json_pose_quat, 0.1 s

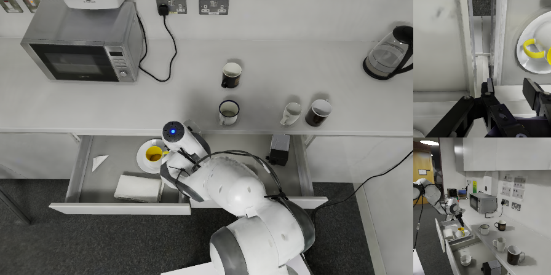R 617 112 38, 27 -6 -96, 23 97 1, 42. Camera 134 113 1073, 44 -10 -89, -21 -98 0
{"arm": {"position": [0.617, 0.112, 0.038], "rotation": [0.140, 0.114, 0.983, -0.012], "gripper": 0.042}}

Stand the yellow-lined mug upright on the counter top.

{"arm": {"position": [0.643, 0.190, 0.011], "rotation": [0.108, 0.110, 0.988, -0.011], "gripper": 0.041}}
